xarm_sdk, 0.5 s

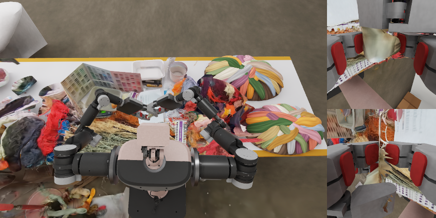R 461 72 207, 0 70 -71, 1 -71 -70, 7. L 415 41 224, 0 -71 -70, -1 -70 71, 55. Camera -170 -33 1473, 46 0 -89, 2 -100 1
right.set_servo_cartesian([460.5, 72.5, 207.4, -135.2, -0.5, 0.3])
right.set_gripper_position(57)
left.set_servo_cartesian([415.2, 41.1, 223.8, 134.8, -0.3, -0.3])
left.set_gripper_position(438)

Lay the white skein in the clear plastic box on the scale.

right.set_servo_cartesian([460.4, 69.9, 205.5, -135.5, -0.3, 0.2])
right.set_gripper_position(53)
left.set_servo_cartesian([415.2, 39.6, 223.4, 134.5, -0.4, -0.4])
left.set_gripper_position(333)
